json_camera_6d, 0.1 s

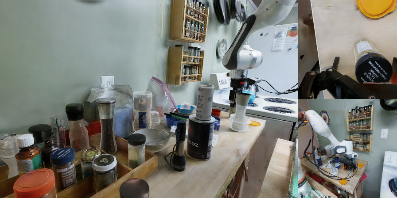R 519 43 948, 0 98 21, -72 14 -68, 87. Camera 313, 2 -98 -22
{"arm": {"position": [0.519, 0.043, 0.948], "rotation": [0.692, 0.154, -0.705, -0.721, 0.144, -0.677], "gripper": 0.087}}

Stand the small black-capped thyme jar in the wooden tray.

{"arm": {"position": [0.515, 0.040, 0.944], "rotation": [0.716, 0.166, -0.678, -0.697, 0.139, -0.703], "gripper": 0.087}}
